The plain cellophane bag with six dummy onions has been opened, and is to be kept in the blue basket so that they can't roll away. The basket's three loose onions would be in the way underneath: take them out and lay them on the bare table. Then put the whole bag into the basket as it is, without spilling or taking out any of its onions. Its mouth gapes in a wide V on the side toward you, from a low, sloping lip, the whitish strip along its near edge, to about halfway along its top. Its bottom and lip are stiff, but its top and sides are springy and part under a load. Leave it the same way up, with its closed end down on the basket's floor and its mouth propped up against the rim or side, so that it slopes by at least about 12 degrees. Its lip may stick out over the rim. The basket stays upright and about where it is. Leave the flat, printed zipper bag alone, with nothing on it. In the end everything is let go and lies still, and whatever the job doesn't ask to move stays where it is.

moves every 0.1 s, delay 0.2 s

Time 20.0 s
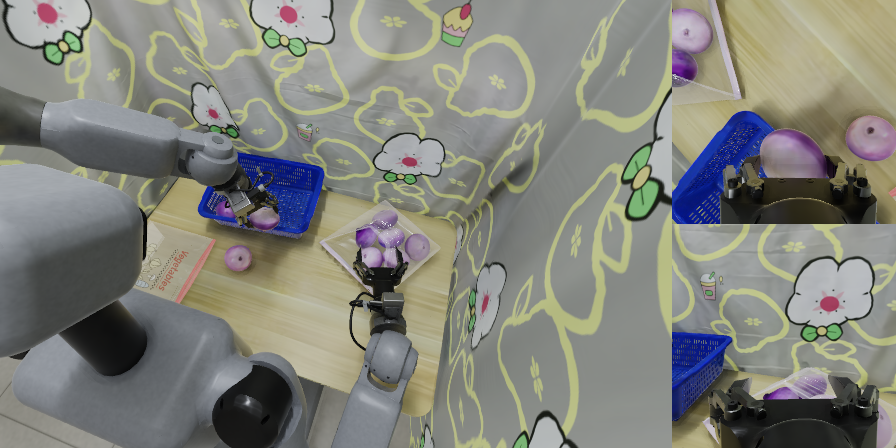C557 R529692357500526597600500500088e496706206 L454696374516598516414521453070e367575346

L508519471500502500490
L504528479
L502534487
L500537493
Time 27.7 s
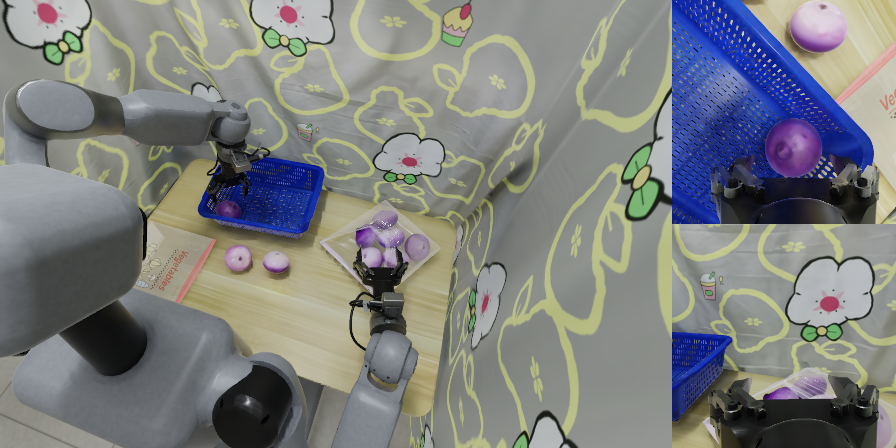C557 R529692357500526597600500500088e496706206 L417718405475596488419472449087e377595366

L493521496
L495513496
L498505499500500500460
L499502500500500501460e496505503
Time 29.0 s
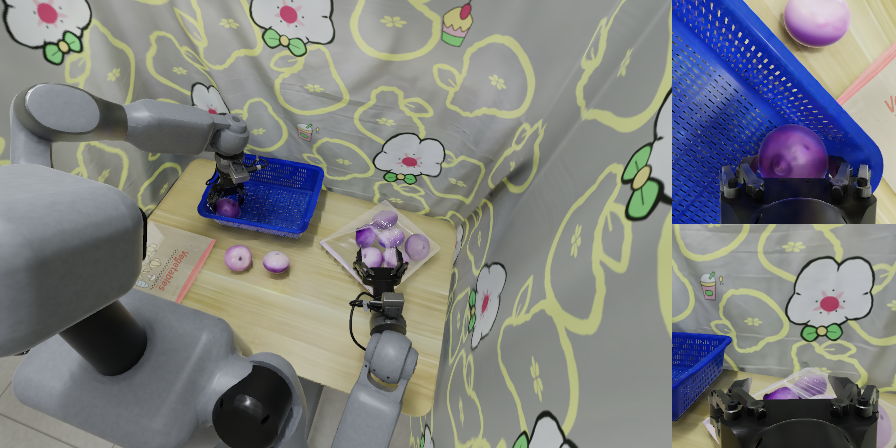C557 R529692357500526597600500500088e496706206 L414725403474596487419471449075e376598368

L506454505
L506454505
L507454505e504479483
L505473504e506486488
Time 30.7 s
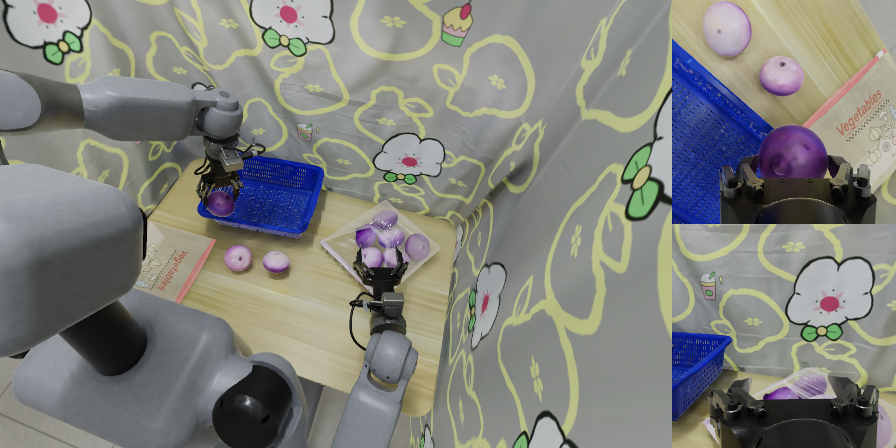C557 R529692357500526597600500500088e496706206 L419696387474596487419471449075e374579351

L505499465
L505499464
L505499465
L504500465500502500490
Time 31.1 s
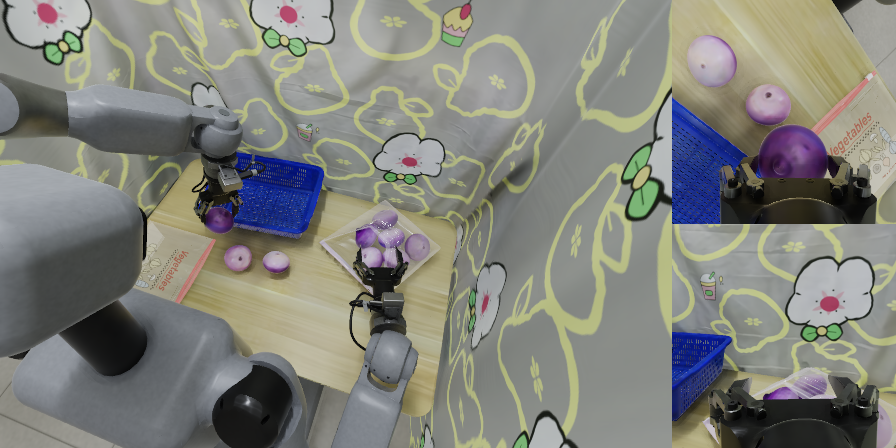C557 R529692357500526597600500500088e496706206 L421696373474596487418471450075e373575346

L504500465e495496494
L504500465e495497496
L506499464500502500490
L505499465
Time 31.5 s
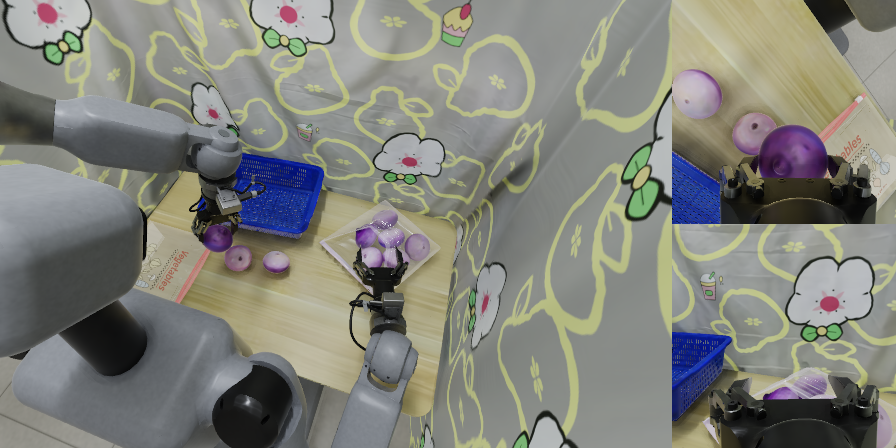C557 R529692357500526597600500500088e496706206 L423696358474596488418471451075e373572342

L505500465500502500490
L504502466e498500501
L504504466501502500490e499502504
L505513469
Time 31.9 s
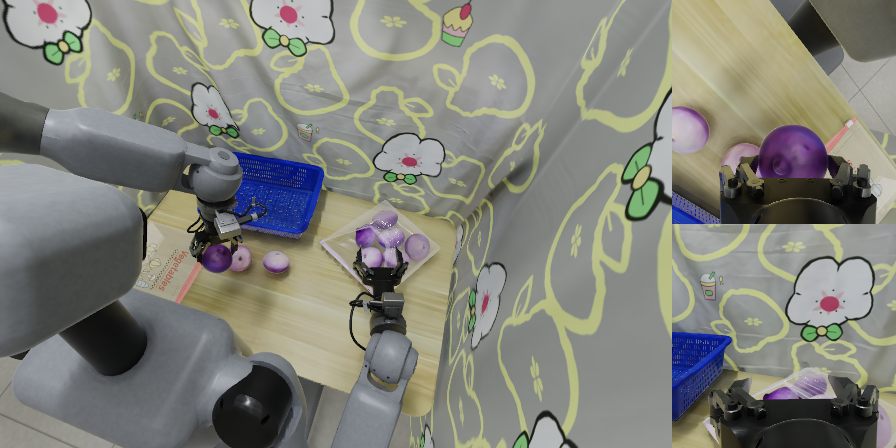C557 R529692357500526597600500500088e496706206 L425696346474596488417471452075e373570339

L503520473500503500490
L500528482
L500532489
L498535495e518518523
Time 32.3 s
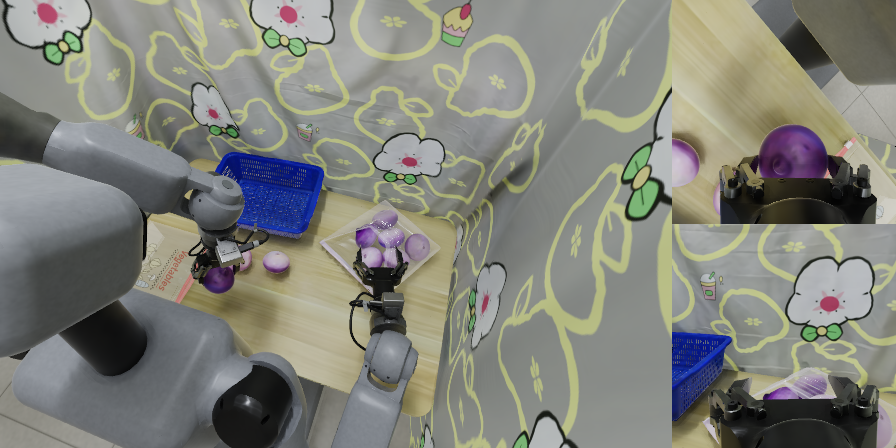C557 R529692357500526597600500500088e496706206 L427702333474596490416472453075e376572342

L497535498e517521525
L498521498
L498518498
L500521500
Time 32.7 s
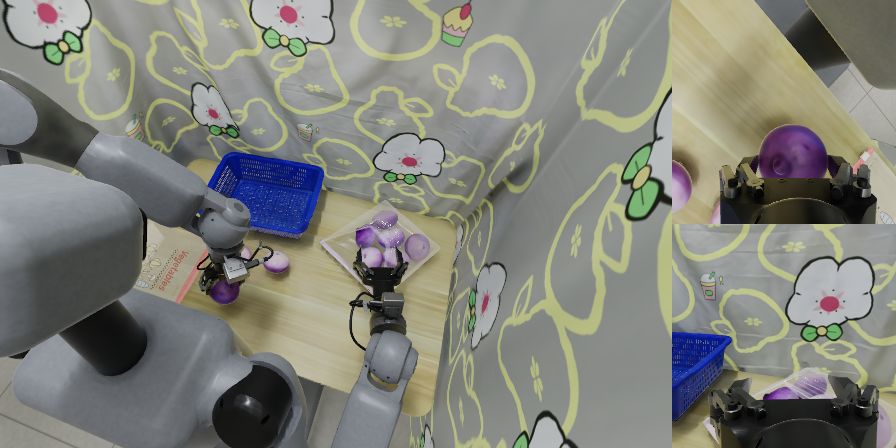C557 R529692357500526597600500500088e496706206 L427715331474596489416472454075e384578350

L498522499
L498513500e503512512
L499510500e501512511
L501510499
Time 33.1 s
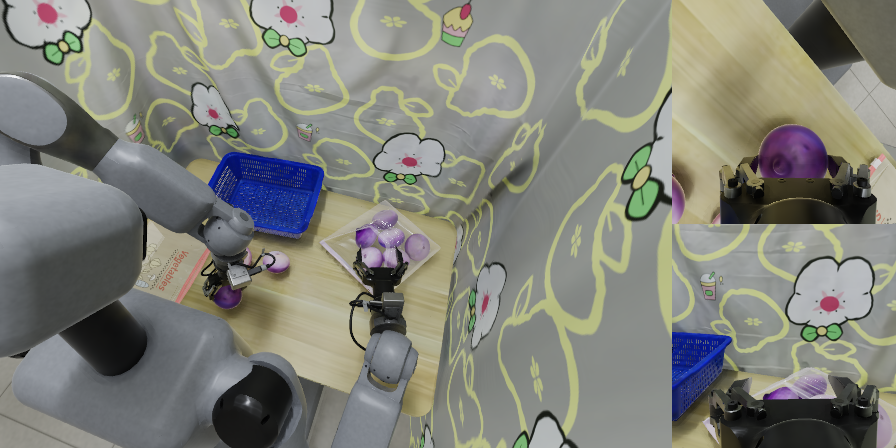C557 R529692357500526597600500500088e496706206 L426723331473596489416472454075e388582353

L501510500
L500509501
L500508501
L501507501
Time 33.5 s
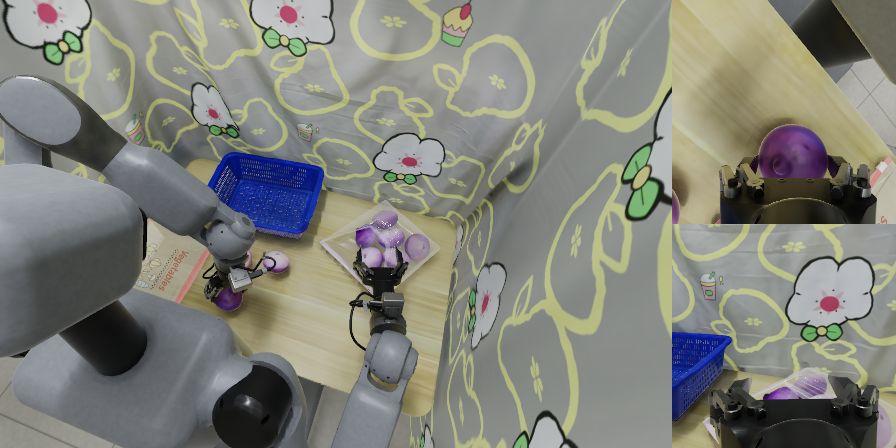C557 R529692357500526597600500500088e496706206 L426726331474596489416471454075e389586357

L501507501
L500507501e500509508
L500506501e499509508
L501503499
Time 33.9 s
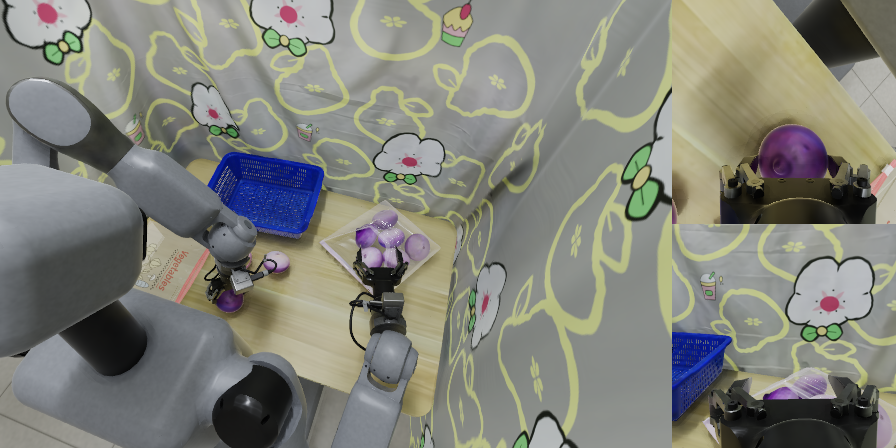C557 R529692357500526597600500500088e496706206 L426729331473596489416471454075e390588358

L502500500
L502500501
L502500501
L502500501
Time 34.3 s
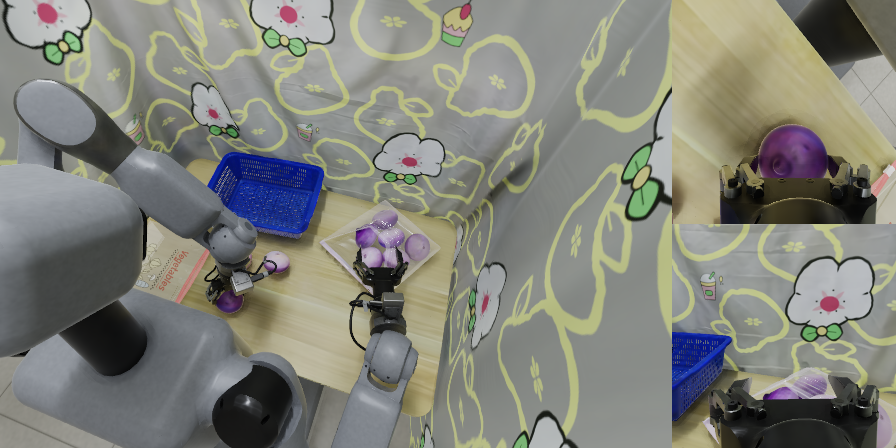C557 R529692357500526597600500500088e496706205 L426730331473596489416471454075e390590360

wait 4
R497498493503497498500 L500500500500501500514
R493496485506494496500 L500499500500501500514
R492498476508493495490e479480473 L500499500499500500511
R490497471510491493490e476480474
R490499469510490493486 L502485501
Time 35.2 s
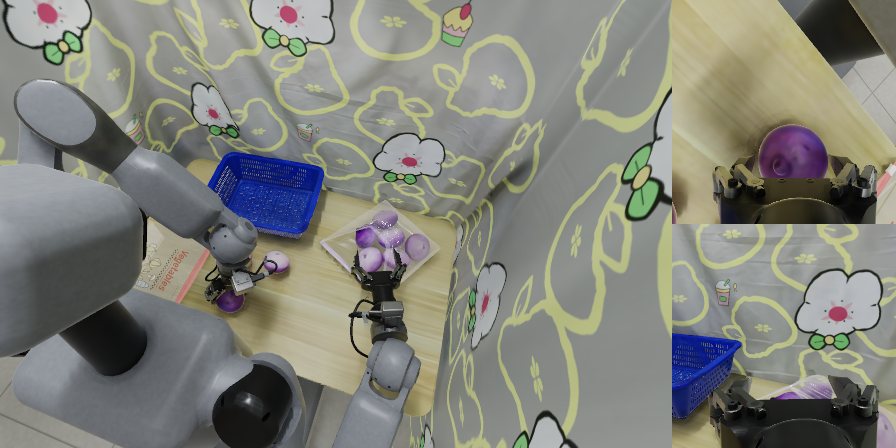C557 R526690353495519598600495506087e492703202 L426730331473596489416471455086e390589360

R492499469510490493491 L504472502
R493500477509492494488 L506464503
R495502484507494496491 L503463503
R493502486507494496494 L502463503
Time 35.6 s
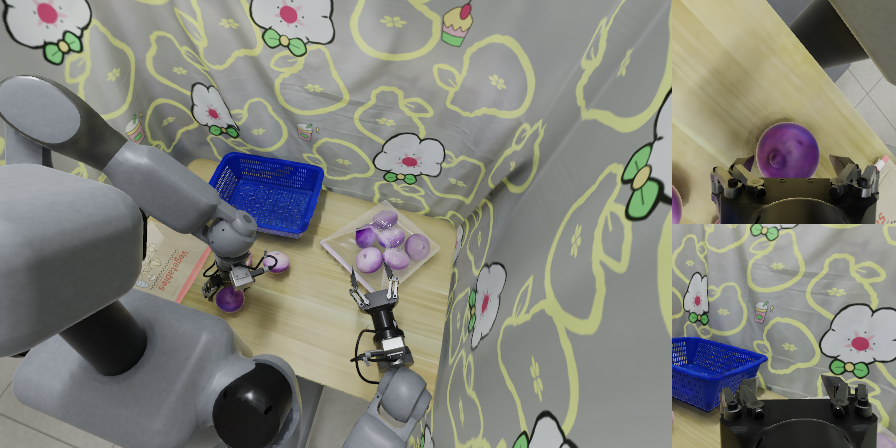C557 R520687343481506598597483519073e484698195 L427725331473595488416470455087e388586358

R497502491504496498500 L501477502
R495504494505495496493 L490483499503500500500
R488504493507492492493 L476481495505500501500
R493505495504495495495e505499500 L481485496504500501500e485480475
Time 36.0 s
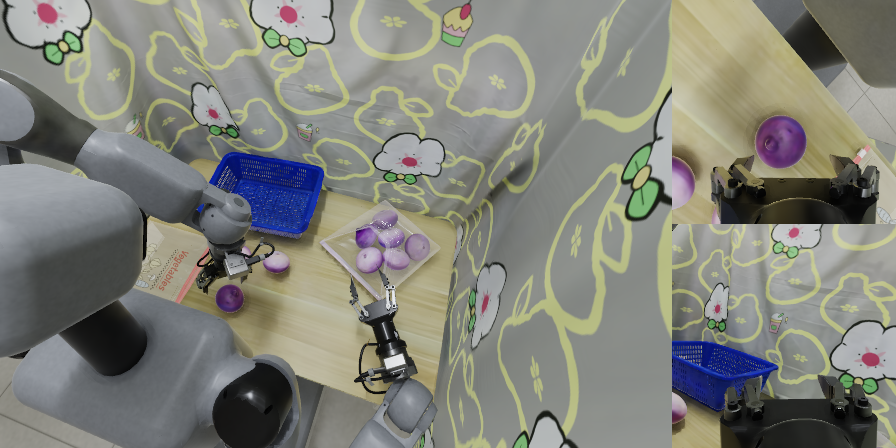C557 R517687337472497596593474526064e481698194 L427711332473596490416471454087e380578350

R492508500499498492492e504494496 L479490495504500501500e487481473
R487512502495499486493 L470490496505500501500
R483514507495498483489 L464489493505499501500
R482515512495498482493 L464489493505499501500e474482463
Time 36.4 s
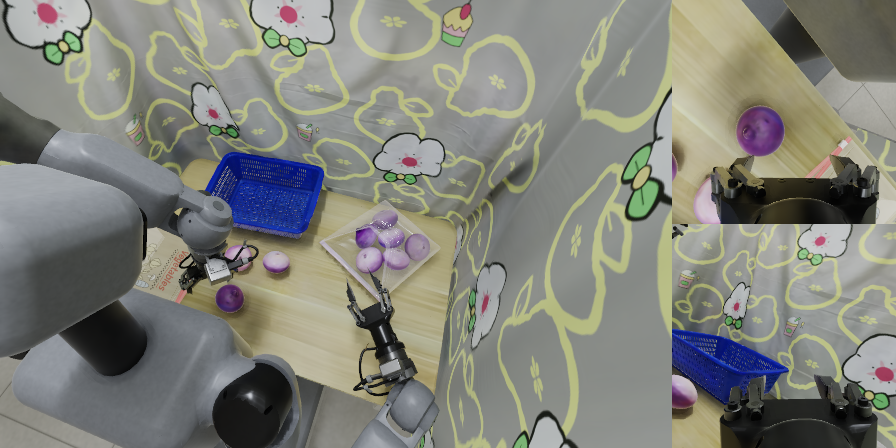C557 R513691335466499594587462531055e482698195 L418705331473596496416474452087e373571341

R482517516495498483489 L478494495503500501500e489484468
R481517519496498483493 L491498500
R481518520496498483489
R481517519495497484493
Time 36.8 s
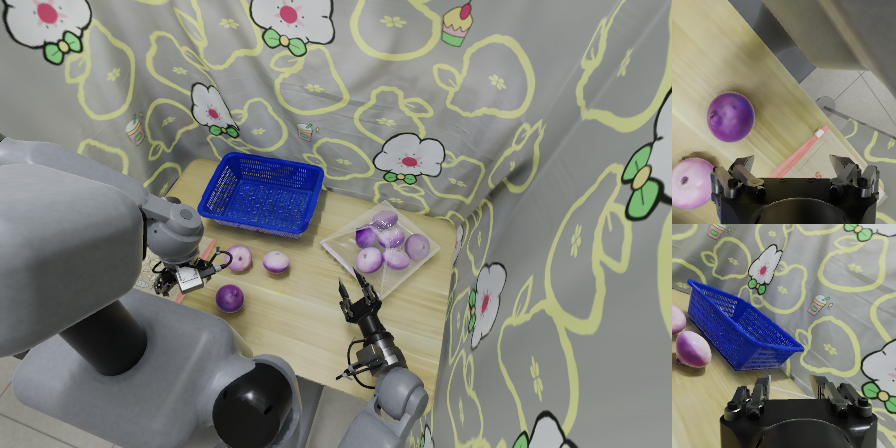C557 R507699340466516593574443537043e484698195 L408702329472596501417476450087e365566331

R488508512498498491495 Le505495490
R492508510499499492494 Le506494489
R495516510497499490495
R494513510497498491500
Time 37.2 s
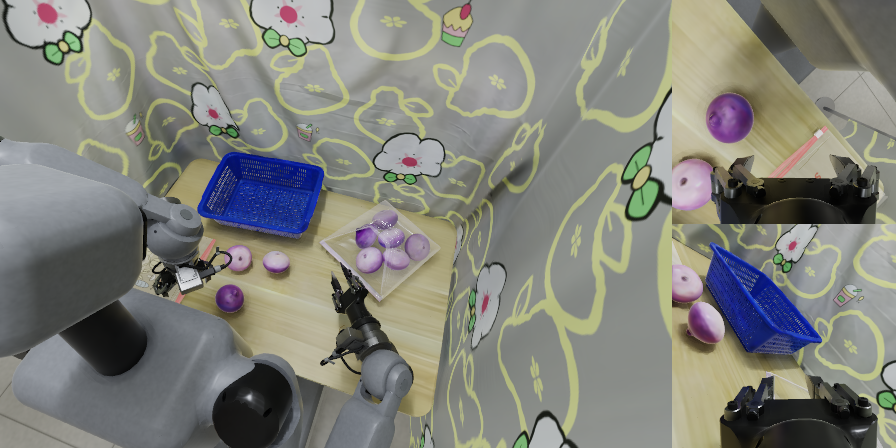C557 R502706347468528591561433542034e487701198 L408702328472596500417476450087e365565329

R498511507498499494500
R501509505499499496500
R502509504499500497500
R503507503500500497500
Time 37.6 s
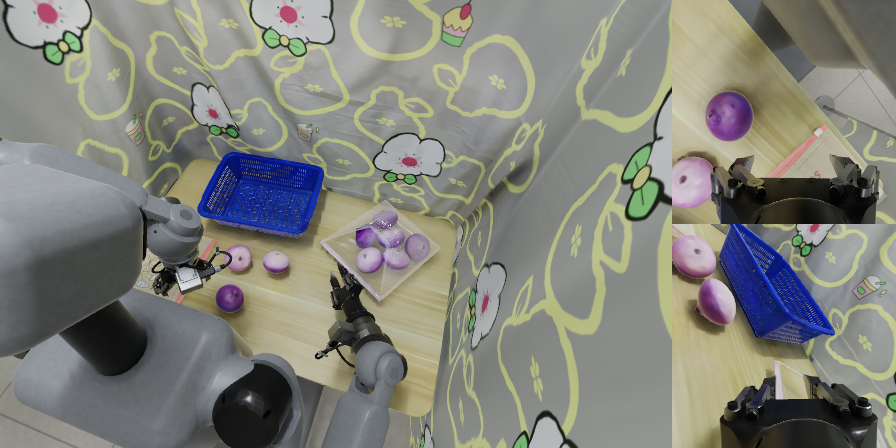C557 R500712350471534589553428545031e489702199 L407702329471596501417476450087e366565328

R502506502500500498500
R502506502499500498500
R502505503499500498500
R502505503500499498500 Le503498495
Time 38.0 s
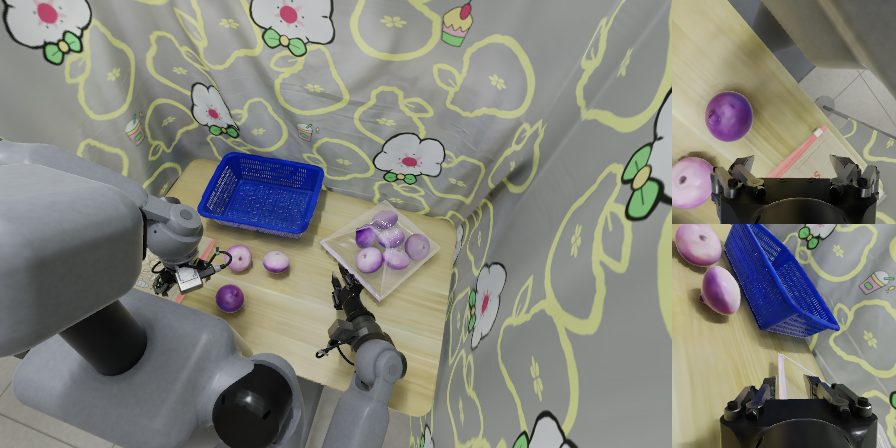C557 R501715351472536589550427546031e490703200 L407702328471596501417475450087e366564328

R502504502500499498500 Le503498495
R501502501
hold
hold
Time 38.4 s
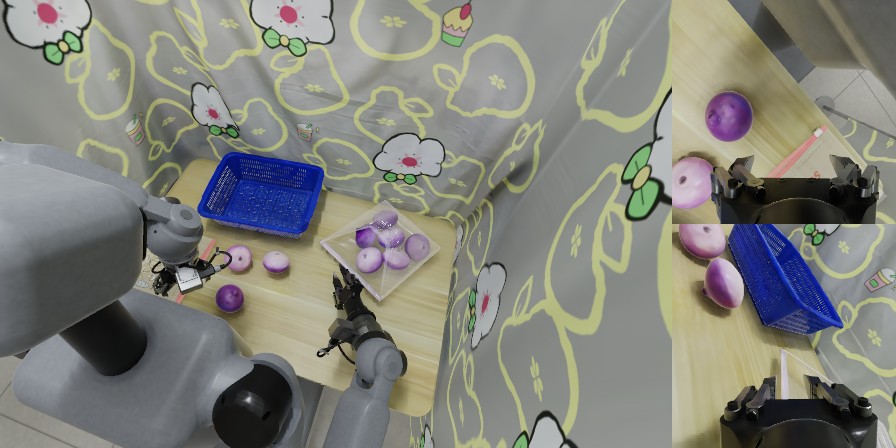C557 R502717351472538588548426547031e491703201 L407702328471596501417475450087e366564327

hold
R505513504
R509525507500501500500
R512530508
R512527509
R515521511
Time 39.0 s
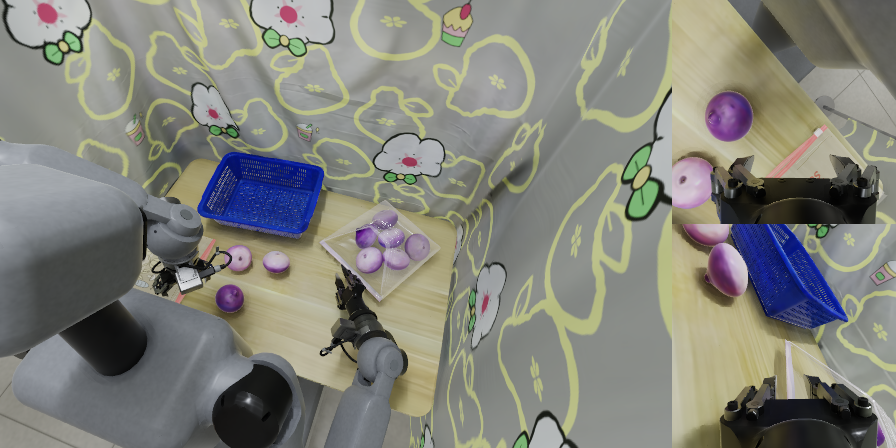C557 R504723353473538588547425547031e492705203 L407702329471596501417476450087e366564327

R516515512
R517507513
R517502513
R509500507500501500469
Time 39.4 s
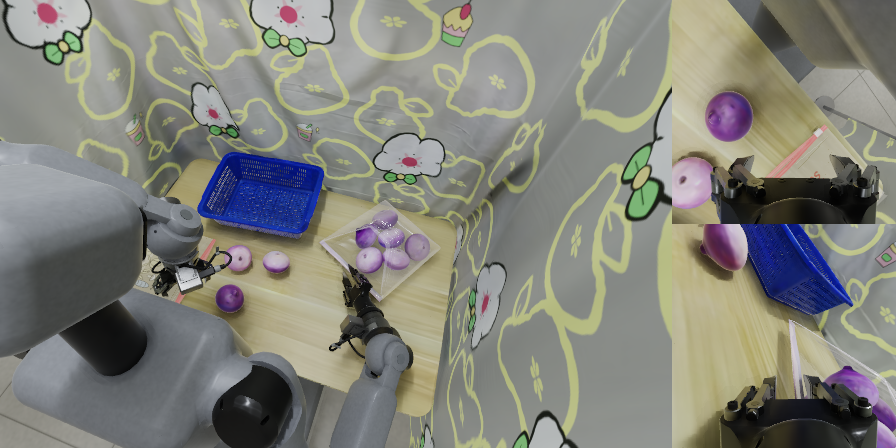C557 R510730358473538589548426546031e495708207 L407702328471596501417475450087e367564327

R503501502500501500469
R499501500500500500481
R499502499
R499502499
